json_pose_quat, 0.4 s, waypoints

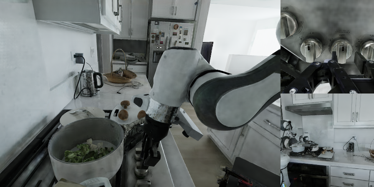R 418 321 63, 14 12 -98, -71 70 -2, 34. Camera 225 584 408, 61 -71 -35, -75 -66 5
{"arm": {"position": [0.418, 0.321, 0.063], "rotation": [0.090, -0.386, 0.918, 0.027], "gripper": 0.034}}

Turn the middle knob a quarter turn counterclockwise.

{"arm": {"position": [0.422, 0.320, 0.048], "rotation": [0.107, -0.379, 0.919, 0.015]}}
